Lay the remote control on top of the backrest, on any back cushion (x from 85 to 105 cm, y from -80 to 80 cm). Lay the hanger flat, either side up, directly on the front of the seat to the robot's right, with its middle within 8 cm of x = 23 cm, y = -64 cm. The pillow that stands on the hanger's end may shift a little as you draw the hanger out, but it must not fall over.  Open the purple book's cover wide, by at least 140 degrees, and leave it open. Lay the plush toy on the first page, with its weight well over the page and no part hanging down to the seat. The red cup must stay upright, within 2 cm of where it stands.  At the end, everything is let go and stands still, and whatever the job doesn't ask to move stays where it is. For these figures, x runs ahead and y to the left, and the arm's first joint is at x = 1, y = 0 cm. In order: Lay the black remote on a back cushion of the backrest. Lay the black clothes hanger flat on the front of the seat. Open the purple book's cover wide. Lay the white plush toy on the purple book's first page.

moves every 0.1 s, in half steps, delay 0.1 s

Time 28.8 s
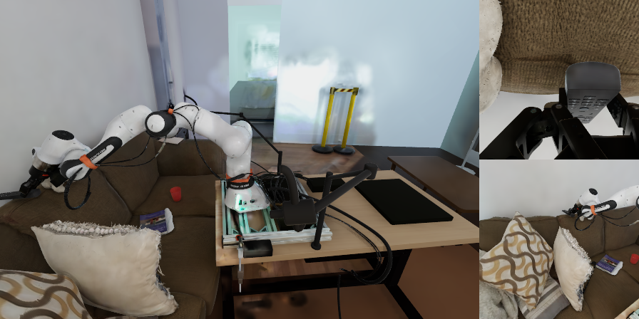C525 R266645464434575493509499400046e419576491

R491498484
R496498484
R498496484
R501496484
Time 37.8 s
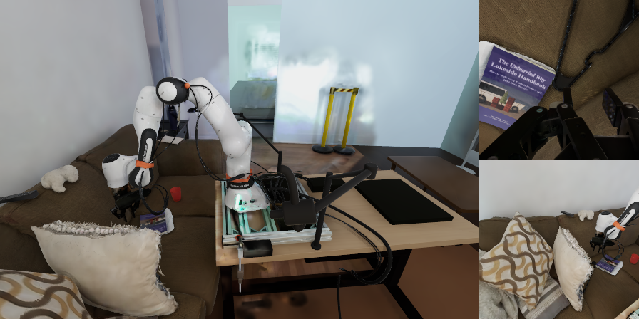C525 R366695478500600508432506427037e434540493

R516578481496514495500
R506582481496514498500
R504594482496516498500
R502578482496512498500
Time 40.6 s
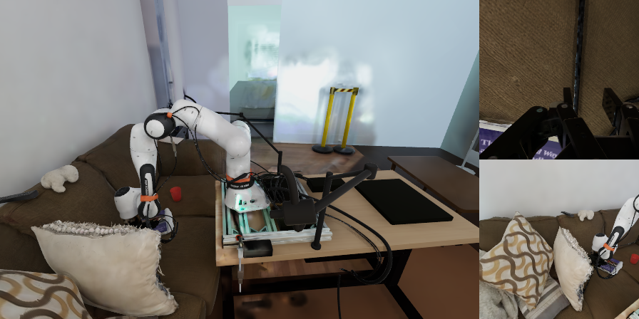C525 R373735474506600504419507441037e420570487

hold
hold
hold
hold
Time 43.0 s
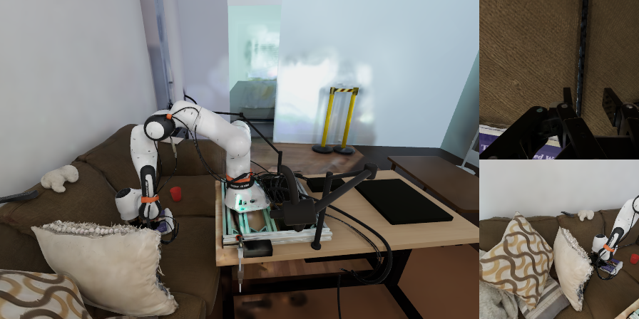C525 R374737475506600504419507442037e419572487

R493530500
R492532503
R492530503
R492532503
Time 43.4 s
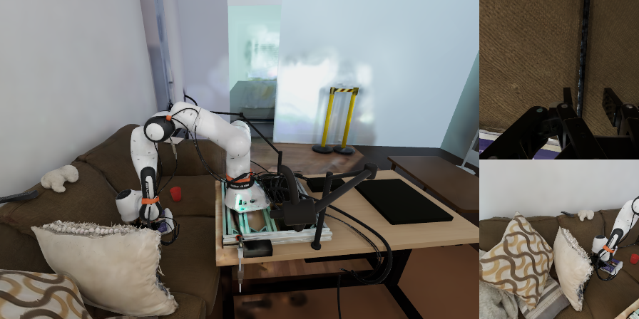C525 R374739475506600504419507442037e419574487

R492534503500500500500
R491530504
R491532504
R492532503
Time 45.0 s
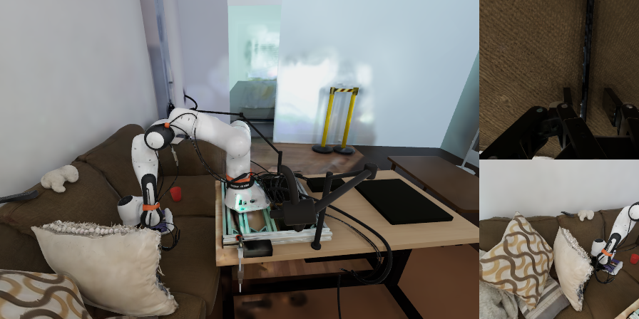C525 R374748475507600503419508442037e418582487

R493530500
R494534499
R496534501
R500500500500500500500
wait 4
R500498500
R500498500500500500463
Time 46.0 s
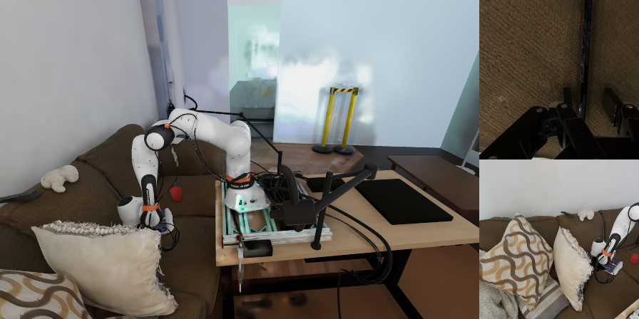C525 R374748475507600503418507443038e418583487

R500498500500500500463
R502498499500498500466
R503500500500498500477
R503500500500498500486
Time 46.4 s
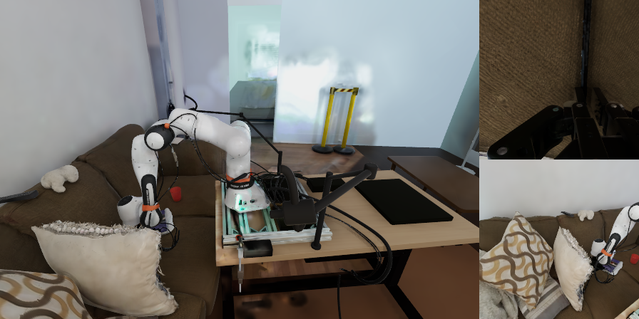C525 R374748475507600503418507443007e418583487

R498500497500498500494
R498500497500498500494
R498500497500500500494
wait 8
R487500509500496500494
R476498522500494500494
R466498532500492500494
R459498542500490500494
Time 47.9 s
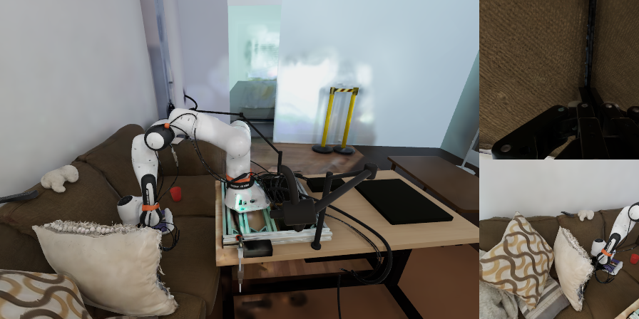C525 R372747476506600503421507439006e418583488

R456500549500492500494
R455502554502492499494
R470486551512494496494
R483470544523494494494
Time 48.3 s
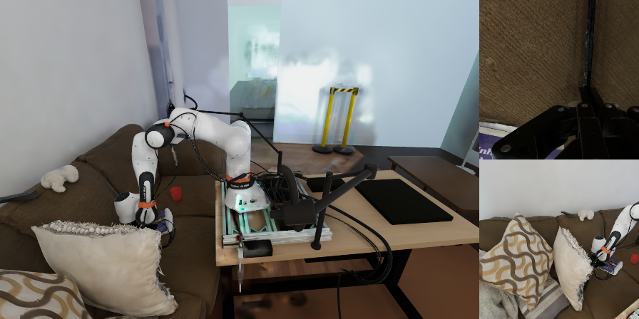C525 R365745481504600504422506437006e418582489

R495452538533496494494
R500432537543496494494
R503442532535498494494
R509456530525500497494
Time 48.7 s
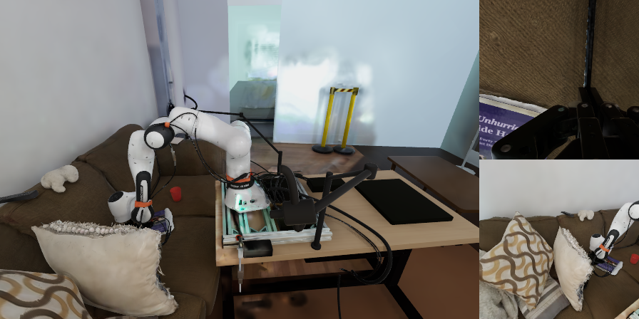C525 R362739483505599516424515437006e419579484

R517474534515502497494
R520488542511502495494
R522492544509502496494
R518492536509502496494
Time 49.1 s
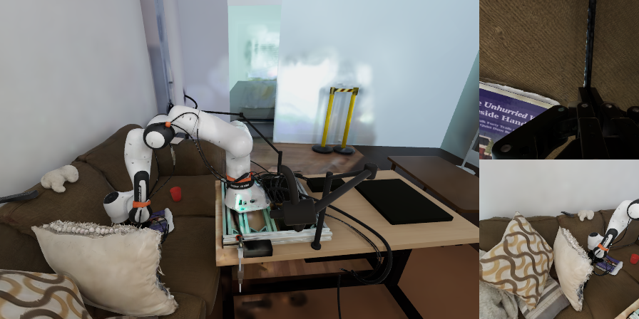C525 R362737484506598520424517438006e419576480

R514492527506502498494
R511492515
R506494505
hold
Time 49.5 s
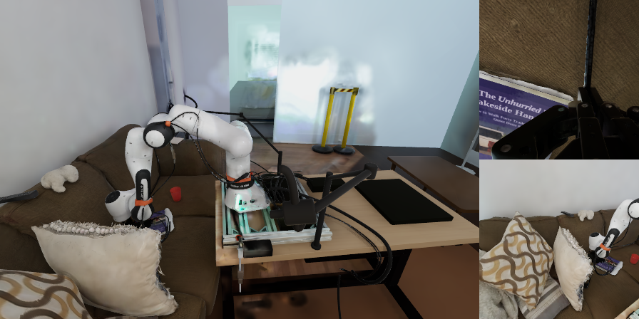C525 R364736487507597523423520439006e419575480

hold
R498502497
R498502497
R498502497
R508494524
R515484551
R517480562
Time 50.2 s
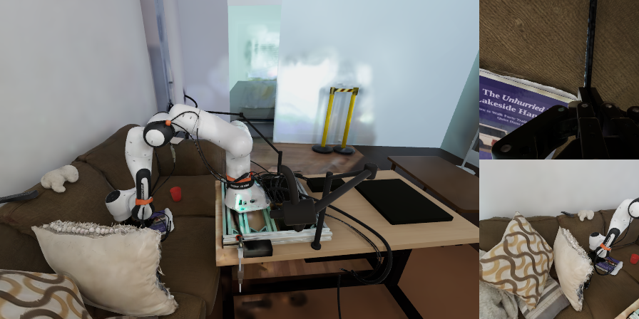C525 R365735489507597524423521439006e419574482

R524474574
R527472579494500505494
R529472575492500506495
R537470575488502511494
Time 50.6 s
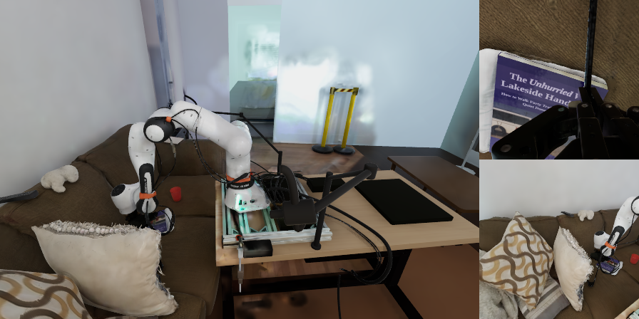C525 R370731503508597524421521442006e420569488

R541468574485506513495
R547466572484508516495
R536472553487506512494
R536470553486506515495
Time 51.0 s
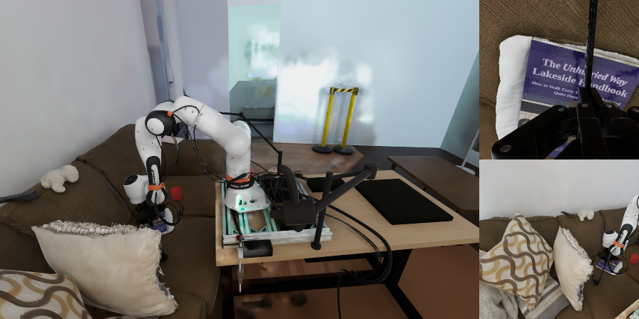C525 R377728514504598518417513446006e422564496

R534466554484506516494
R540464562484508519494
R531470554487506517495
R533468560489506515494
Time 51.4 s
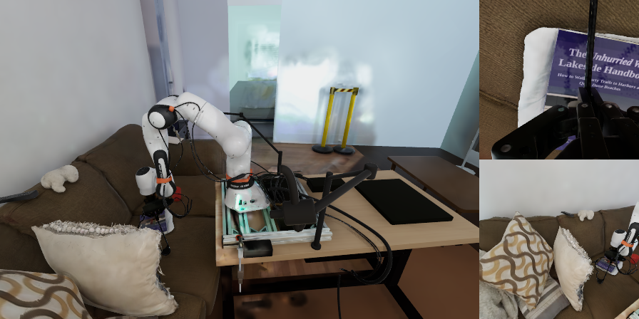C525 R382725522499599513414506450006e424561503

R533468563489508515495
R536466568487508517494
R526472557489506515494
R529472561489506515494
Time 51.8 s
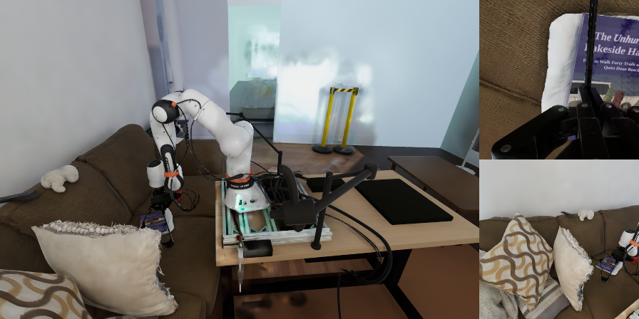C525 R389722531495600508411499455006e428558512

R528474563489506515494
R531474571490508517494
R522478558492506516494
R523480562492504513494
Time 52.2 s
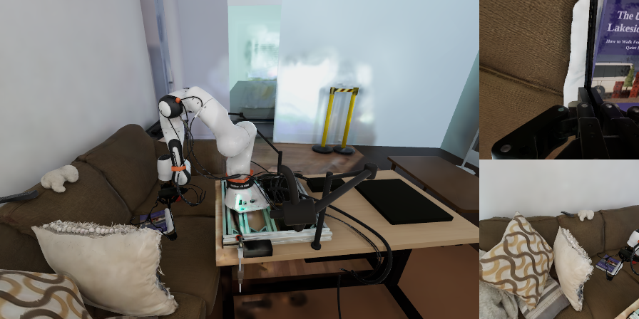C525 R395719542491599504408493461006e435556525

R524480564492504513494
R527480575492506513494
R521482564494504512494
R523486570495504511494
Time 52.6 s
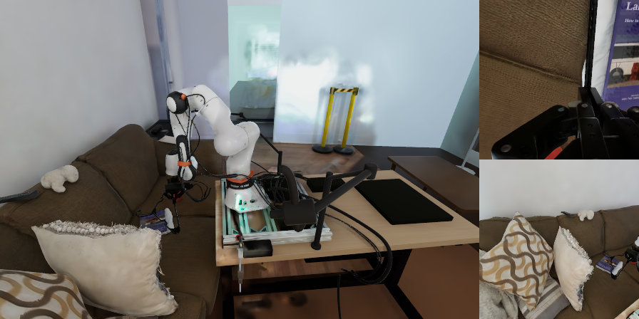C525 R400718551488599501407489465006e442555534

R523490572497504510494
R526492580499504508494
R519494570499502506494
R520496576499502506494
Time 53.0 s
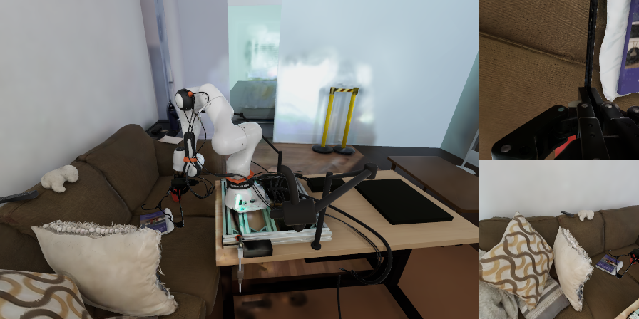C525 R406716560485599500406485469006e451554543

R521500584500502503494
R525502593500504503494
R517504579
R520508582e555520542
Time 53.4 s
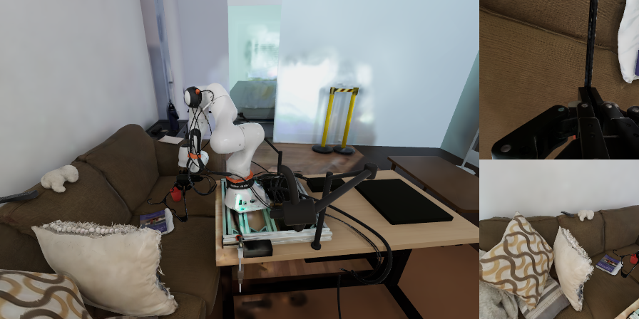C525 R411715572485599500405485472006e462554551

R521512584500502503494e555526542
R523516590500504503494
R515518576500504503494
R517520579498506504494
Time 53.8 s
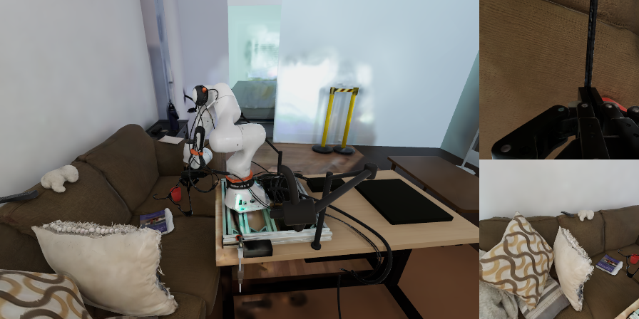C525 R417715583485599500405486473006e470555556

R518522583498506504494
R521520594498508504494
R516520580499506506494
R517520582499506506494
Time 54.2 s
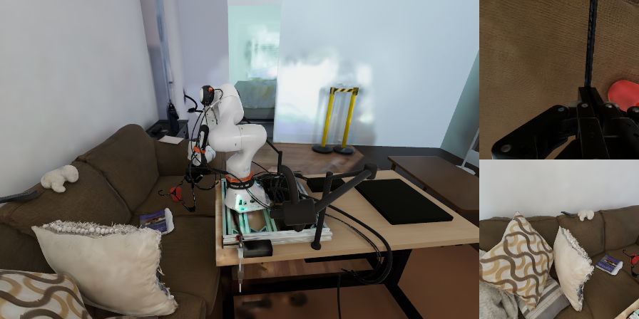C525 R421715592485599501404486476006e478557560

R518522583496506505494
R522522592496508505494
R514520581496506505494
R518522583497506507494
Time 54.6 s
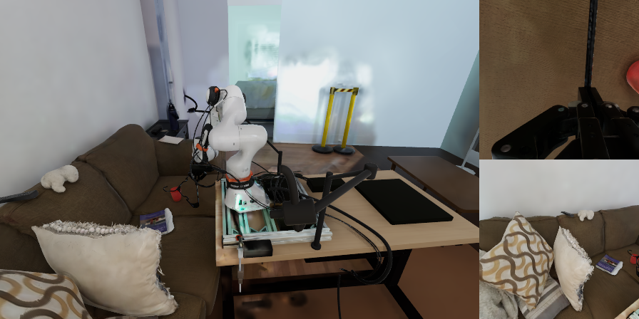C525 R426715603485599500403486479006e485560563

R519524585497506507494
R521524594497508507494
R514522578497506507494
R517522582497506507494
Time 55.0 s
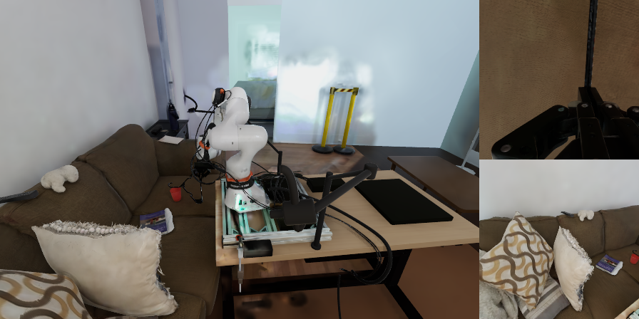C525 R432716614485599500403485481006e492564565

R519522585496508505494
R523522594496508505494e523556515
R516522580497506507494
R517526582499506506494
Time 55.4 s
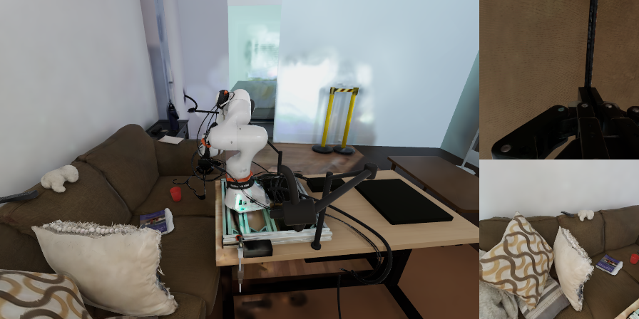C525 R437716625486599500402486484006e496567566

R519528585498506504494
R523530594498508504494
R518528580496506505494
R518546576497506500494
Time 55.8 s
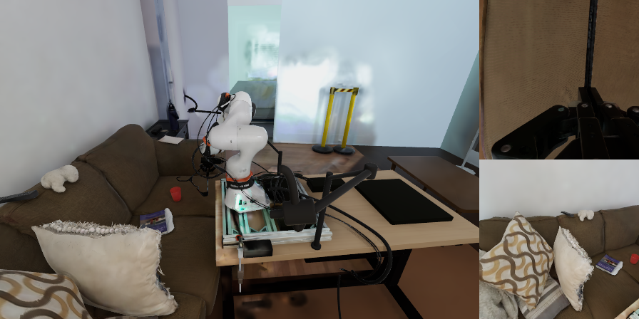C525 R442717636487599500402488487006e497573568

R519564575498506494494
R519574575499506491494
R512570565500504490494
R508572556502502489494
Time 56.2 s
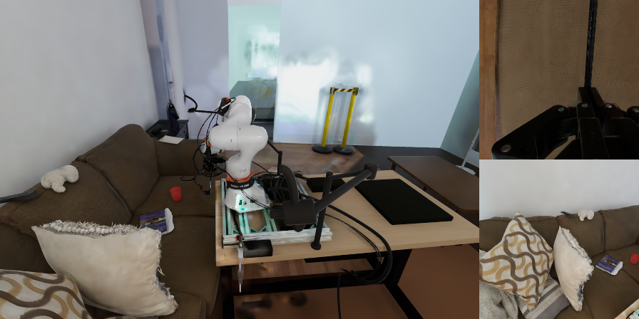C525 R446722643492600500401492490006e496580568

R505570548502502489494
R505566541502502489494
R504560536500504490494
R505552534501504492494
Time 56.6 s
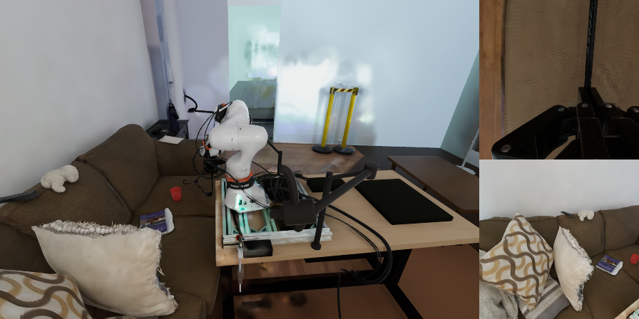C525 R447729647499600500401499489006e491588569

R504546529501504494494
R503542528501504494494
R502540523501504494494
R502540520501504494494
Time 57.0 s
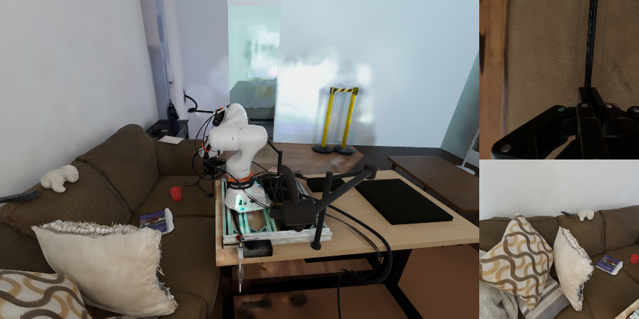C525 R449732650504600500401504489006e488593568

R501540519500504497494
R499534516
R499530513e476540490
R498526511e477532492
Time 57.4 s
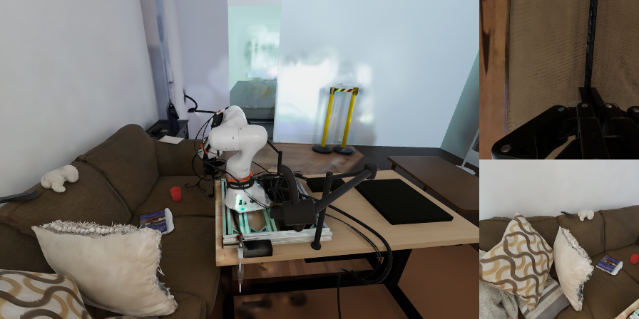C525 R449734651506600500401506490006e486596567

R497522510
R494520509
R496520508
R497518507
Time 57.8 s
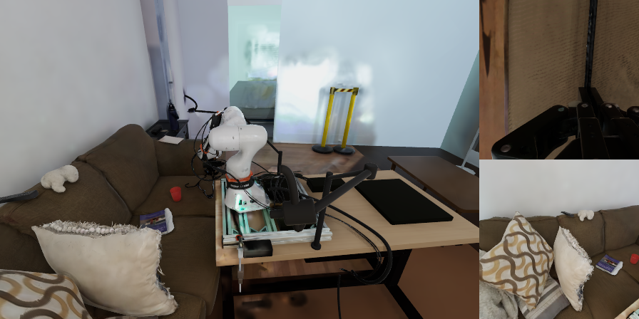C525 R449736651506600499401506491006e485598567

R499514508
R497506507
R499502506
hold
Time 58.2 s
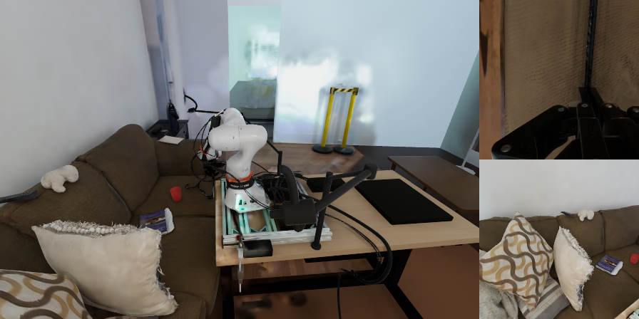C525 R449737652505600500401505491006e484600567

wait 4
R499504498
R499510498
R499510498
R499514498
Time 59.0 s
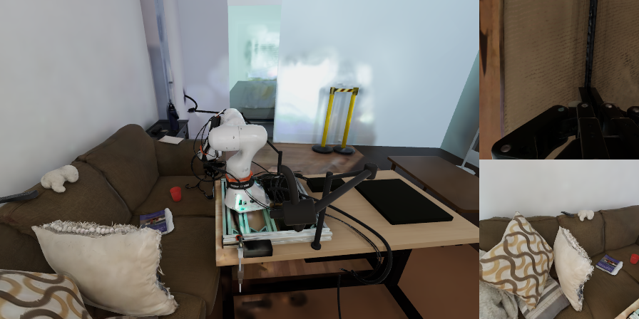C525 R449738652505600500401505491006e484601566

R498518501
R498516504
R498518504
R499520506
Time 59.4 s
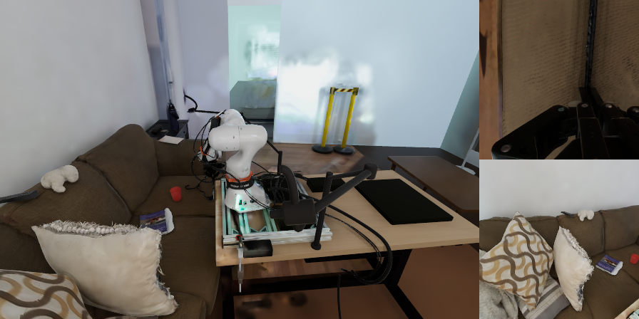C525 R449740652505600499401505491006e484603566

R499514506
R499516506
R498518504
R500516503e485520493
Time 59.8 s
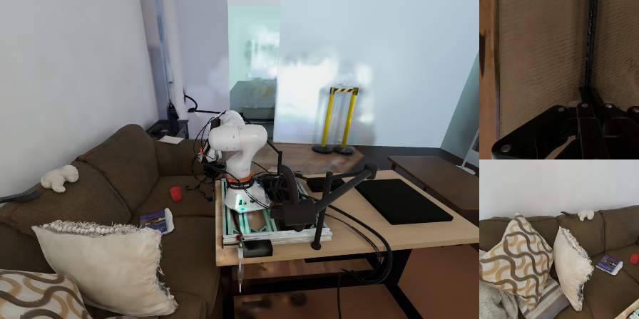C525 R449741652505600500401505491006e483605566

R500500500
hold
hold
R502498496
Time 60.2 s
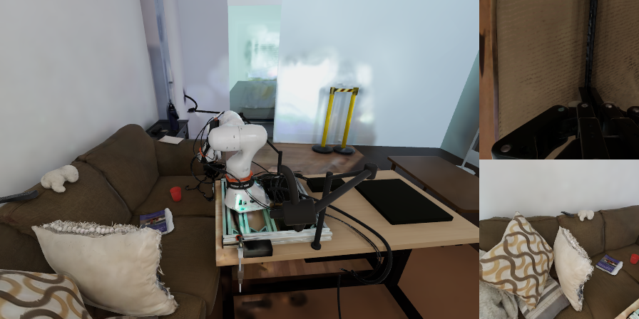C525 R448741652505600500401505491006e482605565

R503498498
R502498496498500501529
R502498496498500501529e512496503
R504498495498500501527
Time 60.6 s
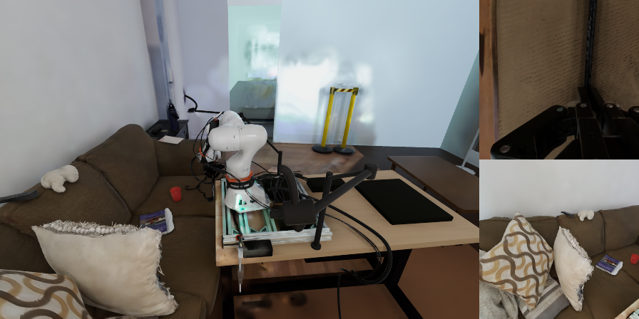C525 R448741653505600500401505491018e482605565

R504498495498500501517
R504498495500500500508
R502498499
R500498497
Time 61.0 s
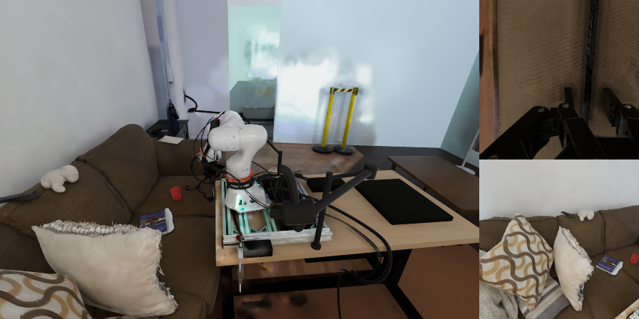C525 R449741652504600500401504490035e483605565

R502498499
R500498500
R500498500
hold
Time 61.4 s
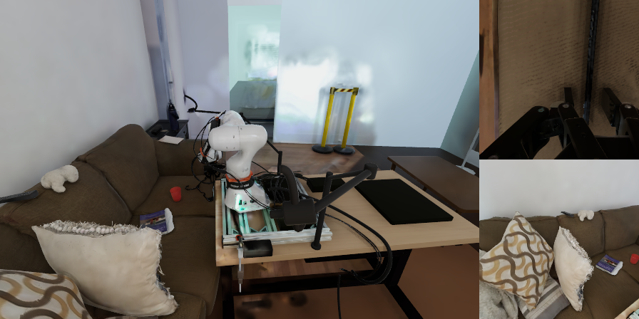C525 R449741652504600500401504491035e484605566

hold
hold
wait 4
R498458494
R496416488
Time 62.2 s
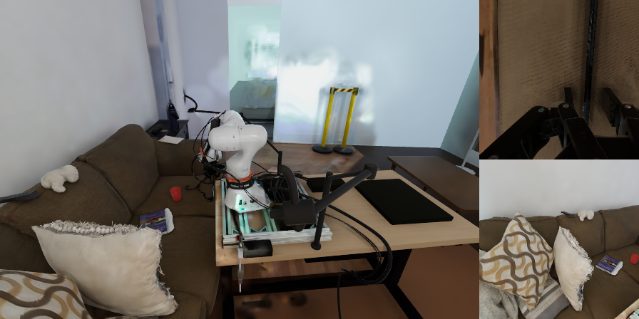C525 R448740652504600500400504491035e484601566

R480386462500498500500
R468370435501498502500
R457398410501496502500
R456432394501496504500
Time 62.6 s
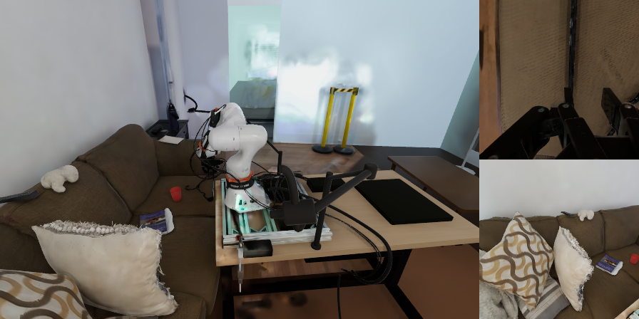C525 R443725649502600503401503490035e483587567

R456462391502496503500
R471482415e474432484
R470486423504496502500
R467486430507496503500
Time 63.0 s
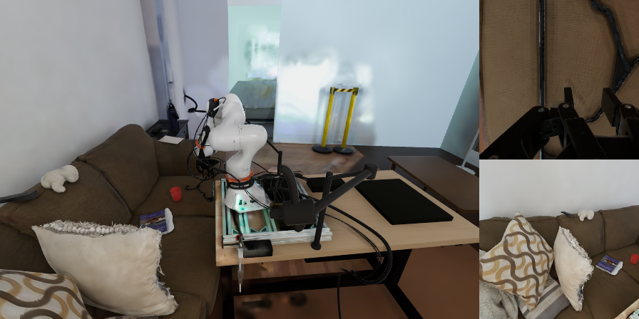C525 R435722633499600504401499488035e481573565

R457482427507496503500
R467484445507498500500
R465482444507498500500
R460482445508496501500
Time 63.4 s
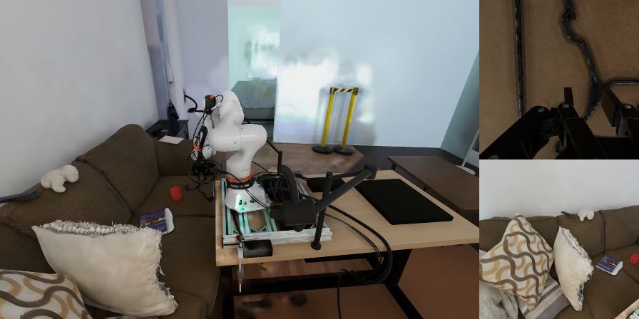C525 R429721623496600506401497487035e476568563

R456482438510496503500
R465484451508496501500
R464484450508496501500
R458484449508496501500
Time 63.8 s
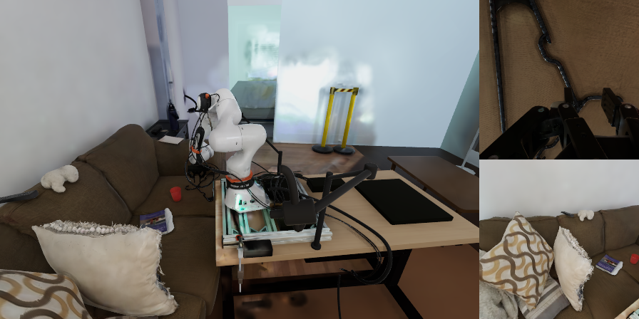C525 R422720613494599509401495485035e470564560

R454484442510496503500
R460486455508498501500
R459484453510496500500e430478454
R455484451510496500500
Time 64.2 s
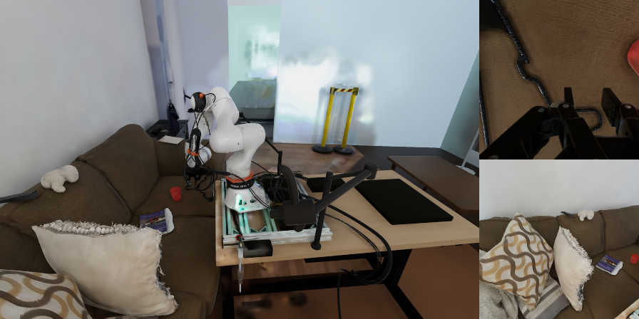C525 R415718602491599512402493482035e461561554

R447484444511496502500
R455486458508498501500
R452488458509498499500
R450490457510498497500
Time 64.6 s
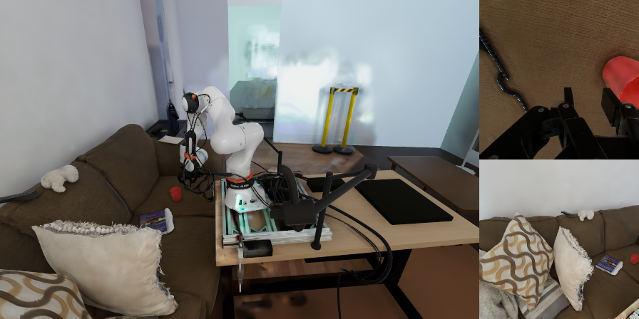C525 R409718593489598515402492480035e452560547

R442492450513496498500
R449492460512496496500
R444496459513496493510
R439498460516496491510
